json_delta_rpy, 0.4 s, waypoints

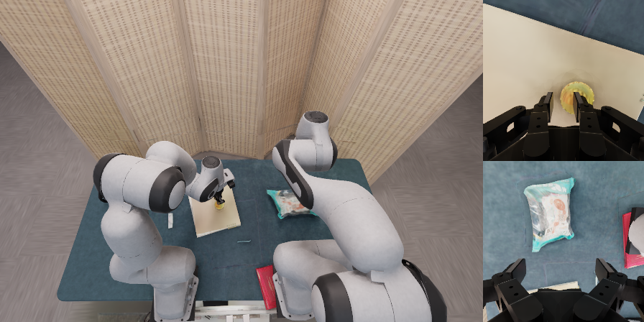R 322 -249 323, -3 0 -100, -100 -2 3, 85. L 360 84 58, 0 0 -100, -88 -48 0, 26. Camera -170 -10 1159, 57 -2 -82, -3 -100 1

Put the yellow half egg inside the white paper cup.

{"left": {"position": {"x": 0.6, "y": -1.4, "z": -13.3}, "rotation": {"roll": -0.2, "pitch": 0.0, "yaw": 0.1}, "grip": 0.31}}
